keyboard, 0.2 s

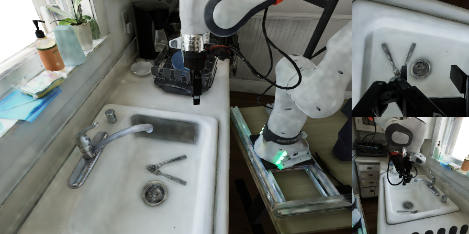R 70 448 566, 6 97 -24, 1 -24 -97, 64. Camera 660, 0 69 73, 100 0 0

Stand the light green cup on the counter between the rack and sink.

> r5 w28 i3 q1 x19
